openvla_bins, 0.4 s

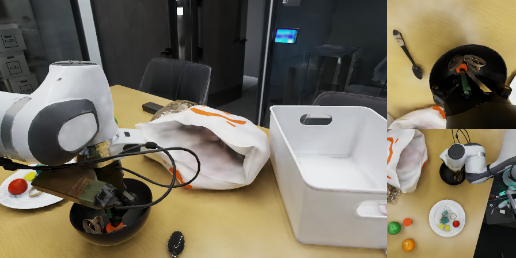R -172 200 547, 4 89 46, -92 -14 36, 0. Camera 447, -3 -89 -45

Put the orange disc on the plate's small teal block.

131 124 133 128 128 128 0
